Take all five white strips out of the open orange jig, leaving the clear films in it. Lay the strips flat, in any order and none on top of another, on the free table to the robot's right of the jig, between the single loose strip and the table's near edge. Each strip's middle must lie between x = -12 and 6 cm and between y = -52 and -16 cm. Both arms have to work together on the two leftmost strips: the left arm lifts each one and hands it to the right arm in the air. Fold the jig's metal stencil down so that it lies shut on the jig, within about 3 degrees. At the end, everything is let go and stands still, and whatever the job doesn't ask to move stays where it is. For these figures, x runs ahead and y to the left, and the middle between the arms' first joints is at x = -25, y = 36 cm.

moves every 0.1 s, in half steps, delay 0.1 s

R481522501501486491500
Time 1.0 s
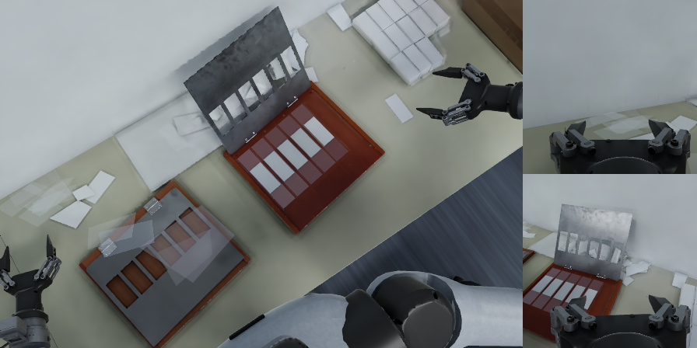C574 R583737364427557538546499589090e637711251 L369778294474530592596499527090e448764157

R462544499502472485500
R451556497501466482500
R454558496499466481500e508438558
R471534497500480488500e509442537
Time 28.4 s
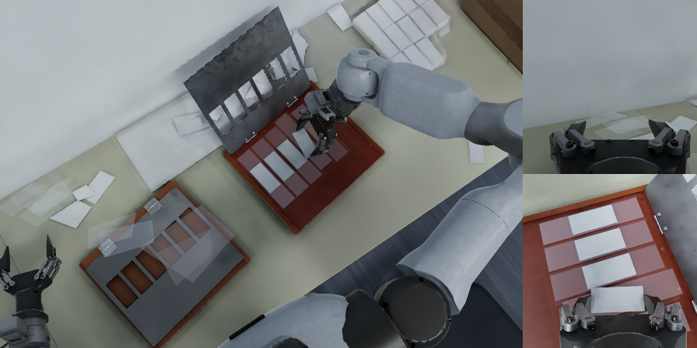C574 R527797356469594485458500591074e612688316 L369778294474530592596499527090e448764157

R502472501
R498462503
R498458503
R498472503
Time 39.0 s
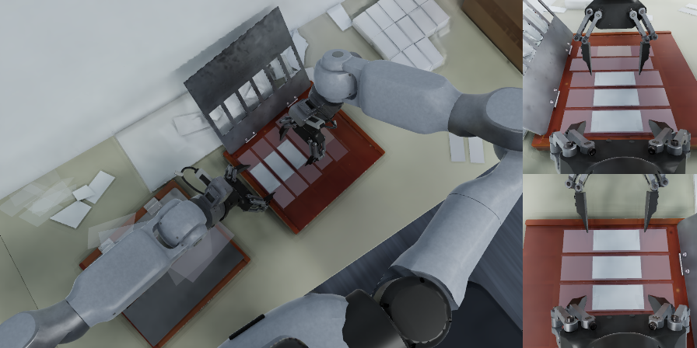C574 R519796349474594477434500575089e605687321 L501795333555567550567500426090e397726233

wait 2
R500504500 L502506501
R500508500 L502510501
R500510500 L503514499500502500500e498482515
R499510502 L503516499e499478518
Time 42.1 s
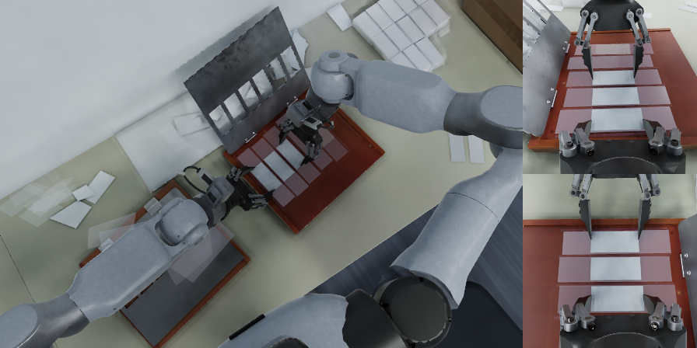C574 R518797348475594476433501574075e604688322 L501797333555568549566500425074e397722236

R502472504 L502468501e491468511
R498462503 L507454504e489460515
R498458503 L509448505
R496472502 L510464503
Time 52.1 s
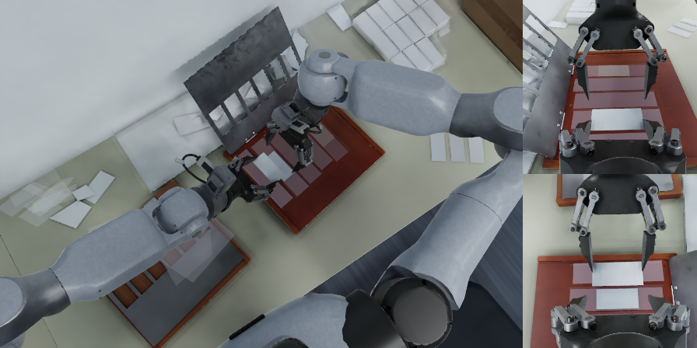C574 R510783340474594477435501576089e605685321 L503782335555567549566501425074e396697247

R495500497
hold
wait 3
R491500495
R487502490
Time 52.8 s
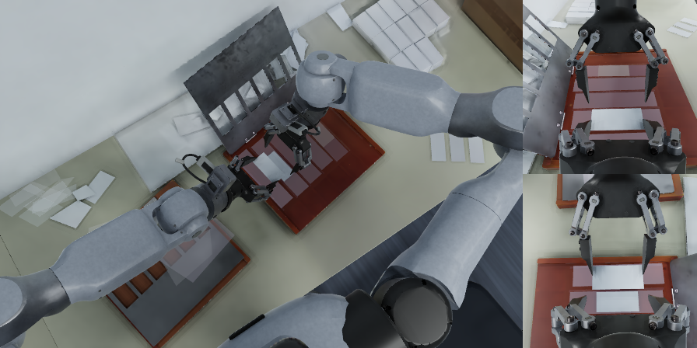C574 R509783340474594477435501576089e605685322 L503782335555567549566501425074e396697247

R487502490
R489500491
R489500491
R489500491
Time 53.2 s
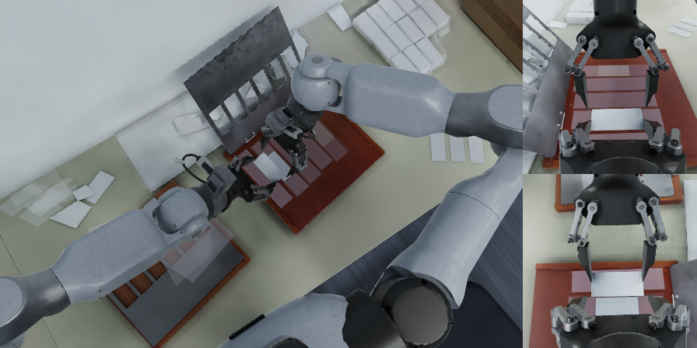C574 R506783338474594476435501576089e603685323 L503782335555567549566501425074e396697247

R491500492
R491500495
R495500497
hold
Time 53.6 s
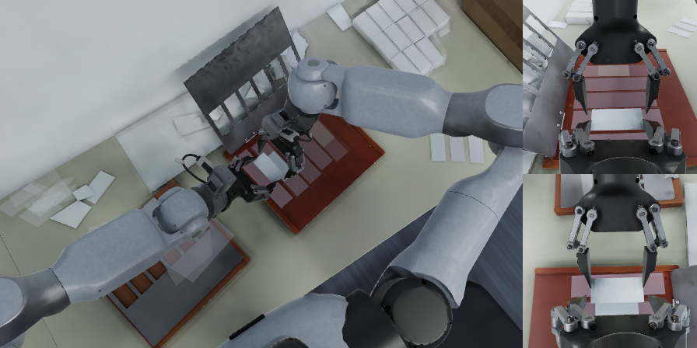C574 R505783337474594476434501575089e603685323 L503782335555567549566501425074e396697247

R500498500500498500474
R500498500500498500474
R499500502502500501481
R499500502502500501489
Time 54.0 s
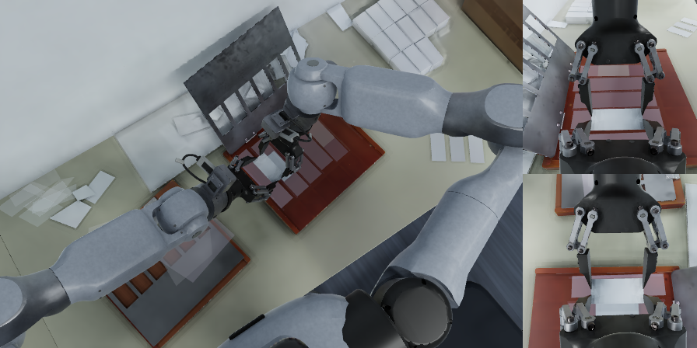C574 R505783337474594476434501575074e603685323 L503782335555567549566501425074e396697247

R499500502500500500489
R499500502500500500489
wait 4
L500500500500498500517
L502500501500498500517
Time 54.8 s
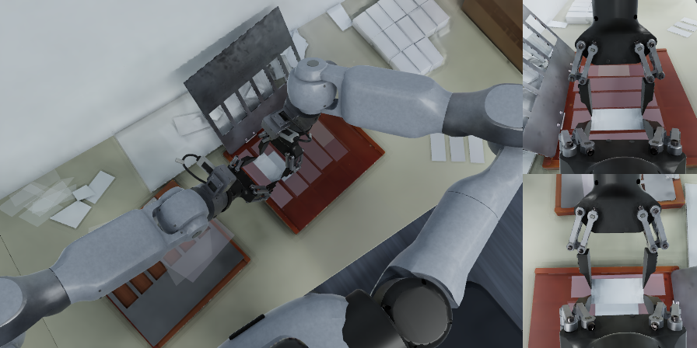C574 R505783337474594477434501575074e603685323 L503782335555567550567501425077e396697247

L503500499500500500513
hold
hold
hold
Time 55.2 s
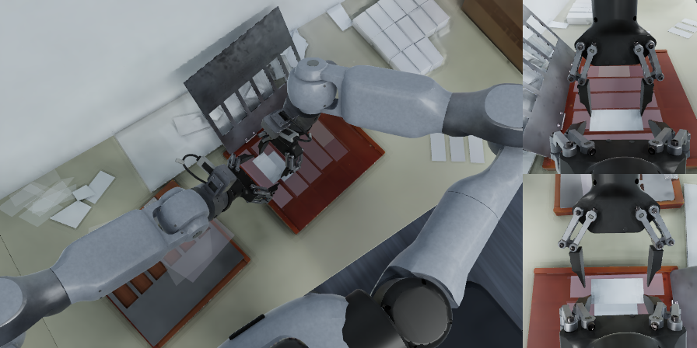C574 R505783337474594477434501575074e605686322 L504782335555567549567501425089e395697246

hold
R528502504500506500490 L491500492
R557504510500512500490 L481500485
R572506511500516500490 L484500488
R570506510500516500490 L495498497
R570506510500516500490
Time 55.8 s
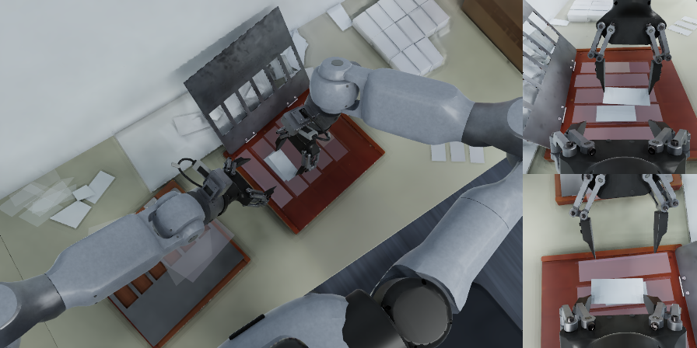C574 R518784340472594480443501582074e613686315 L501782333555567549567500426089e394698245

R568506509500516500490 L508514509
R569506512500516500490 L518528517
R569506512500516500490 L521538519
R569508512500516500490 L524544526
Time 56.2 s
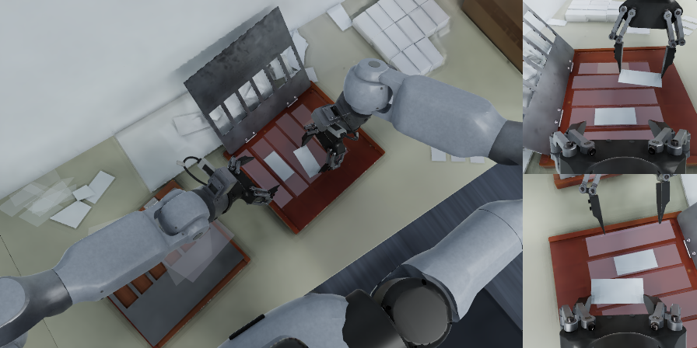C574 R532786342469594483453501588074e622687304 L505786336555567549566500425089e398700248

R571508513500518500490 L529552530
R571506513500518500490 L530556531
R572506511500516500490 L514534520e520538509
R571508513501516498490 L500512507e503526495
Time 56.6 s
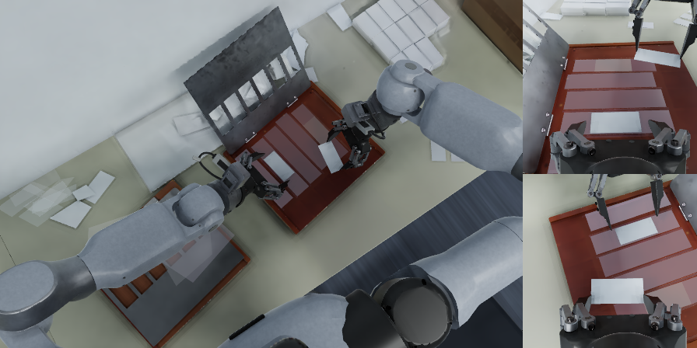C574 R548787345467594488465500594074e630688293 L511795341555568549566501425089e403706253

R571508513501518498490 L495500504
R572508511500516500490 L496500502
R574508512498516499490 L496500502
R573508514498518499490
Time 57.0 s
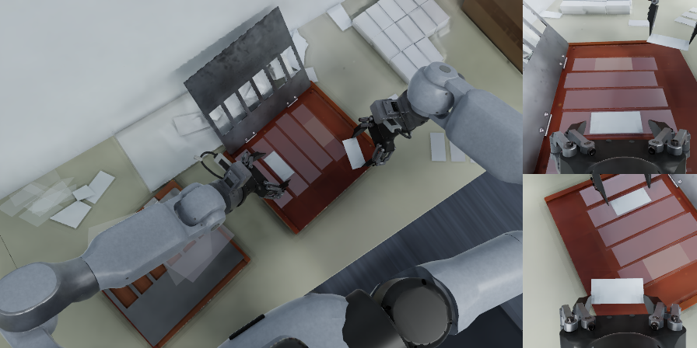C574 R561788347467594491475500597074e633689285 L510795341555567549566501425089e403708253

R571508513500518500490
R574508512500518500490
R571508513500516500490 Le497512494
R573508514500518500490 Le498512492
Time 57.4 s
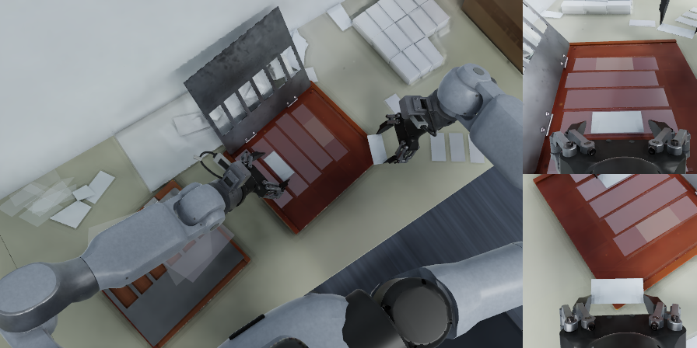C574 R575789350466594495487500599074e636689278 L510795341555567550566501425089e403709253

R574508512500518500490
R575508511500518500490
R568516509498514499490
R559522509498510499490
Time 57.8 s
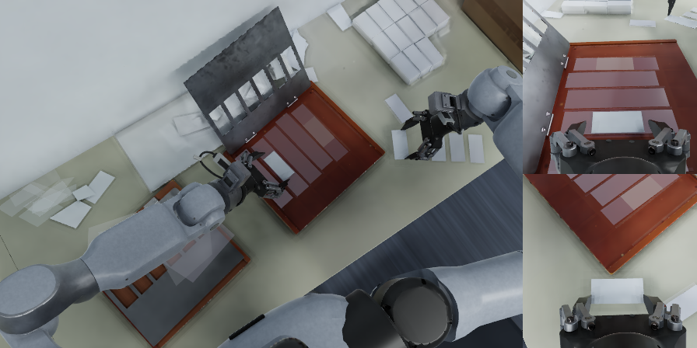C574 R590791353465594500499500600074e637690273 L510795341555567550567501425089e403710252

R551522508500508500490
R543518506500508500490
R527514502
R518516501e498490508
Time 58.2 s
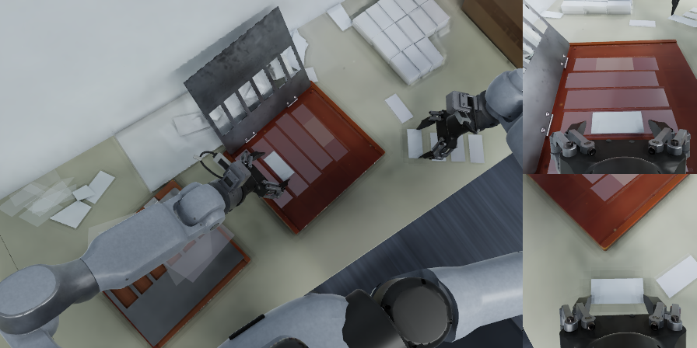C574 R598794355465594501503500600074e637689273 L510795341555567550567501425089e403710252

R513518501
R513518501
R509516501
R507514500
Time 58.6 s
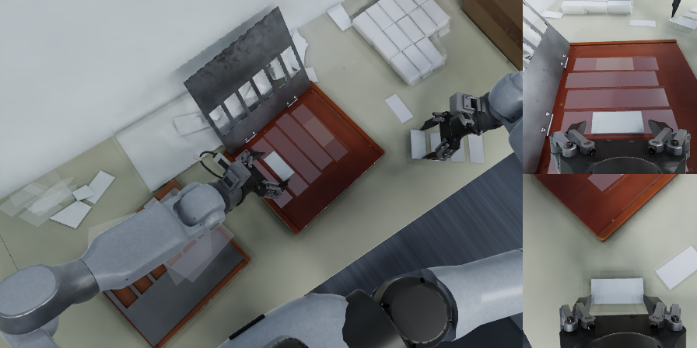C574 R600797355465594501504500600074e637688275 L510795341555567550567501425089e403710252

R507512500
R507512500
R507512500
R505508499500500500516
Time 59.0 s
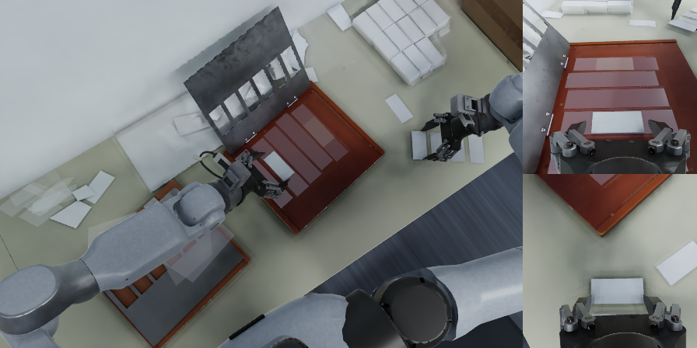C574 R601800355465594501504500600074e637688276 L510795341555567550567501425089e403710252

R501506498500500500516
R500504500500500500512
hold
hold
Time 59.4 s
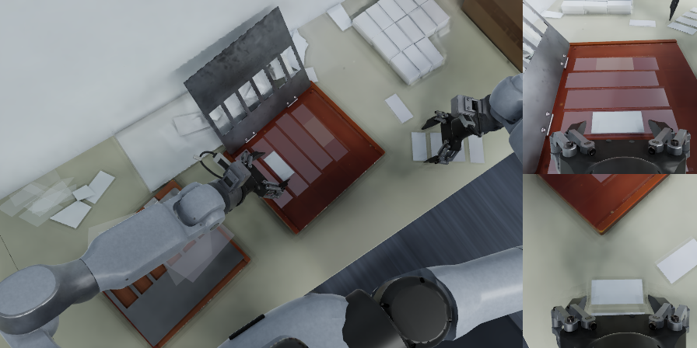C574 R602800355465594501504500600089e637688276 L510795341555567550567501425089e403710252

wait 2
R494474499 L499510497
R489444498 L498520496
R465440501502490501500 L498518496
R442452501502482501500 L499508497
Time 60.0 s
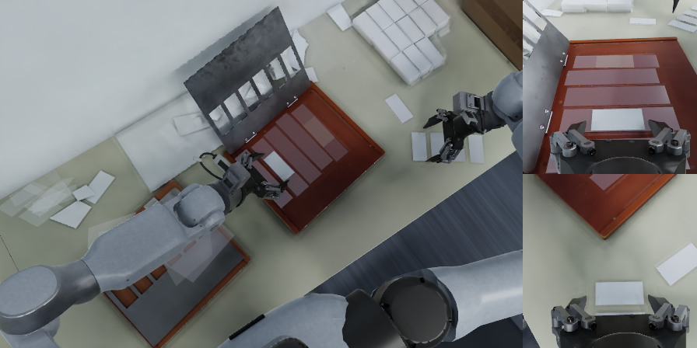C574 R599793354465594500501501600089e637688274 L510798341555567550567501425089e403711252

R437460498500482500500
R434474499502482501500
R428486497502482501500 Le499510495
R426490496500482500500 Le499512495
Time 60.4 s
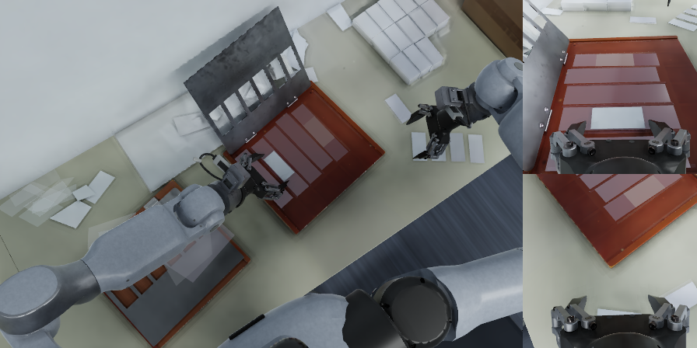C574 R586788353466594495488501599089e636688277 L510798341555567550566501425089e403712251

R426490496500482500500 L501502498498500499473
R427490495500482500500 L500502500498502499473
R431490495502482501500 L497504501500500500481
R455492497502488501500 L496506500499500502490
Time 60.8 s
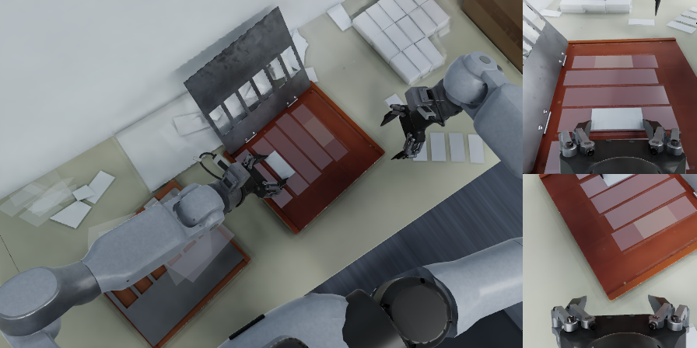C574 R571786352466594491476501597089e634688283 L510797341556567549566500425074e403712251

R466494499501492498500 L498506496499500502490
R466494499501492498500 L498506496500500500490
R462494499502490501500 L499506497
R472496500500494500500 L499504497
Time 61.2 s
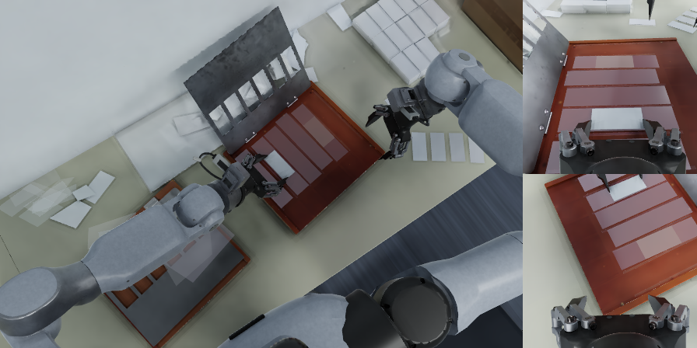C574 R565785352467594489470501595089e632688287 L510797341556566550566500425074e403713251

R477496500500496500500 L499504497
R482496499500496500500 L499504497
R486496501 L499504497
R486496501502496501500 L499504497
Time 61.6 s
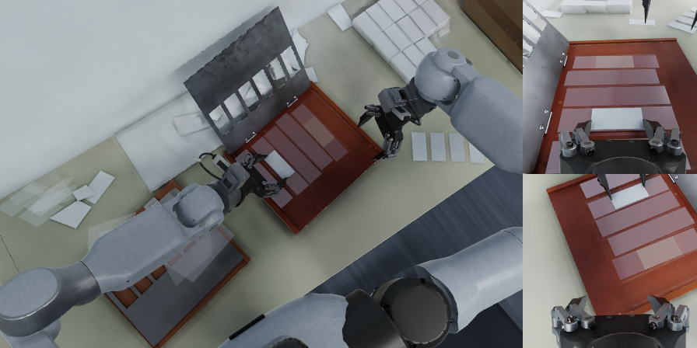C574 R561785351468594488468501595089e631688289 L510797341556566550566500425074e403713251

R486496501 L499504497
R486496501500496500500 L499504497
R488496500 L499504497
R493496500 L499504497
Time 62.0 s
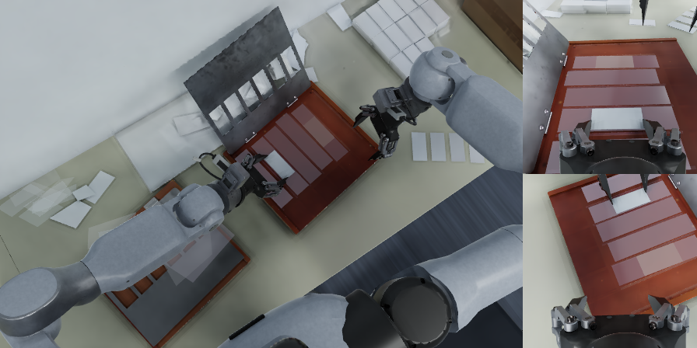C574 R559785351468594487465501594089e631688291 L510797341556566550566500425074e403713251

R496496502 L499504497
R498496503 L499504497
R499496502 L499504497
L499504497
R499496502 L499504497
L499504497
L499504497
